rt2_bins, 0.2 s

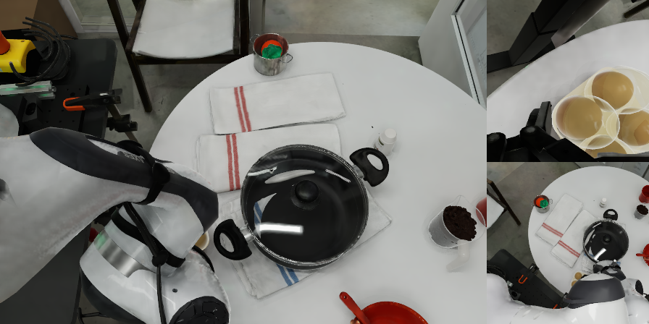R 296 -152 79, -31 52 -80, 32 85 43, 88. Camera 451 -351 765, 0 46 -89, 100 -6 -2

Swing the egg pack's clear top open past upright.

0 128 128 128 128 128 128 0
